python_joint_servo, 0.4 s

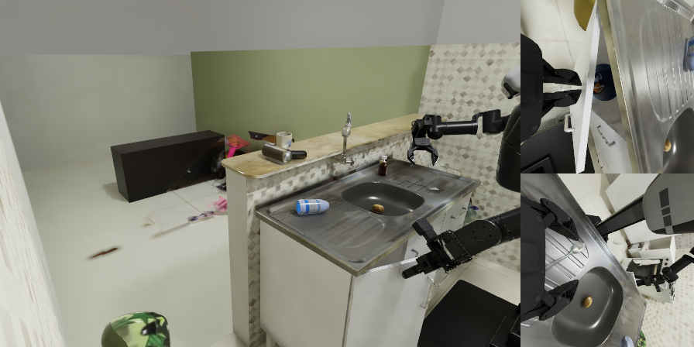R joints -67 -35 70 -65 -27 -15 97, 422 -96 804, -50 55 -67, 74 67 0, 92. L joints 71 44 36 -99 38 8 -27, 165 557 599, 55 -14 -82, -25 -97 -1, 7. Camera -187 1546 1346, 72 -60 -36, -64 -77 0
right.servo_j([-1.167, -0.609, 1.229, -1.139, -0.464, -0.270, 1.688])
right.gripper.move(0.092)
left.servo_j([1.242, 0.775, 0.630, -1.736, 0.672, 0.148, -0.471])
left.gripper.move(0.007)

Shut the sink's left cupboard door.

left.servo_j([1.183, 0.772, 0.602, -1.762, 0.705, 0.184, -0.411])
